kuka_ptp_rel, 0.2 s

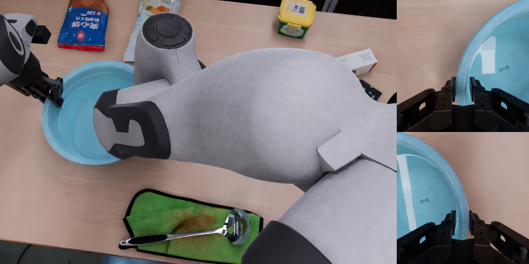R joints 48 19 -4 -129 17 154 -13, 407 148 99, 2 17 -99, -5 -98 -17, 19. L joints 8 8 12 -144 -20 145 -4, 425 379 90, -2 -19 -98, -7 -98 19, 21. Camera 60 -1 888, 39 6 -92, 15 -99 0

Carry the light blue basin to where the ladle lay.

R: PTP_REL {A1 -0.10, A2 0.03, A3 0.06, A4 0.10, A5 -0.11, A6 -0.01, A7 0.06}
R: GRIP(0.0)
L: PTP_REL {A1 -0.04, A2 0.05, A3 0.06, A4 0.09, A5 0.00, A6 0.00, A7 0.04}
L: GRIP(0.0)
